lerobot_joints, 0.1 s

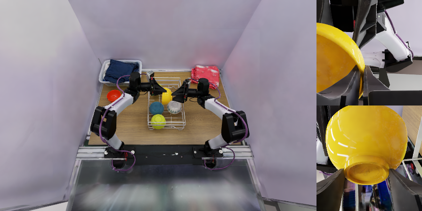R joints 13 88 53 18 -66 74, 305 -60 250, 18 98 -12, -3 -11 -99, 52. L joints -22 94 65 22 62 -84, 315 -1 295, 11 -99 -6, 1 -6 100, 6. Camera -165 49 952, 49 -1 -87, -1 -100 1
{"right_j1.pos": 12.8, "right_j2.pos": 88.1, "right_j3.pos": 52.5, "right_j4.pos": 18.3, "right_j5.pos": -66.1, "right_j6.pos": 74.4, "right_grip.pos": 61, "left_j1.pos": -22.0, "left_j2.pos": 94.4, "left_j3.pos": 65.1, "left_j4.pos": 22.5, "left_j5.pos": 61.6, "left_j6.pos": -84.3, "left_grip.pos": 7}

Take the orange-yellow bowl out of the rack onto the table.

{"right_j1.pos": 12.8, "right_j2.pos": 88.1, "right_j3.pos": 52.5, "right_j4.pos": 18.3, "right_j5.pos": -66.1, "right_j6.pos": 74.4, "right_grip.pos": 82, "left_j1.pos": -21.7, "left_j2.pos": 94.1, "left_j3.pos": 65.0, "left_j4.pos": 22.3, "left_j5.pos": 61.9, "left_j6.pos": -84.2, "left_grip.pos": 0}
